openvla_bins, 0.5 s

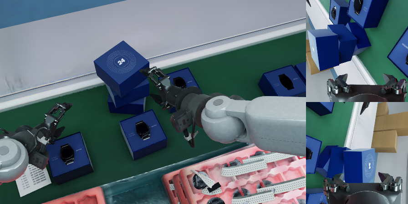R -19 -55 938, -57 -30 77, -33 -77 -54, 88. L -262 43 992, 28 -31 91, -38 83 40, 88. Camera 1036, 0 -52 -86

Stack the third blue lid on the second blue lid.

done
